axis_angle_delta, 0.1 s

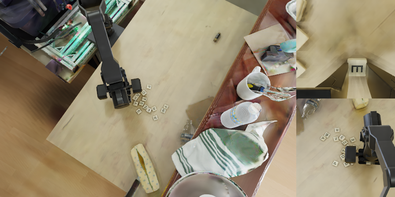R 241 -230 13, 0 0 -100, -76 -65 0, 15. Camera 470 -387 905, -12 21 -97, 86 51 1

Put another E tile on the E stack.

position: 0.0 0.1 0.6; rotation: 0.01 0.28 0.96 0.6; gripper: 1.2
